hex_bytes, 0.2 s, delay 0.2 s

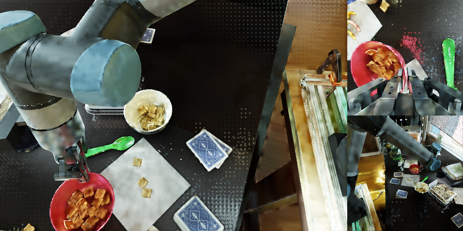R -183 475 116, 6 93 -37, -12 38 92, 7. Camera 553, 0 89 46, 100 0 0

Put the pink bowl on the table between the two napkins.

7F28067FB800800800EA9
